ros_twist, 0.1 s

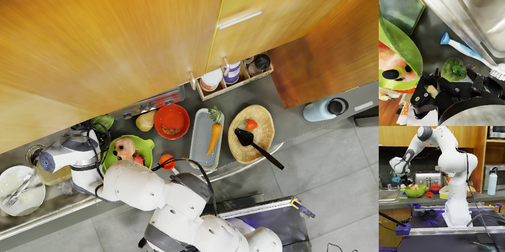R 544 422 45, 32 -35 -88, 70 71 -3, 87. Camera 406 91 1446, 4 -1 -100, -22 -98 0

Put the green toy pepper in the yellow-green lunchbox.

twist: {linear: {x: 0.010, y: -0.011, z: -0.029}, angular: {x: 0.00, y: 0.00, z: 0.00}}
gripper: {position: 0.087}
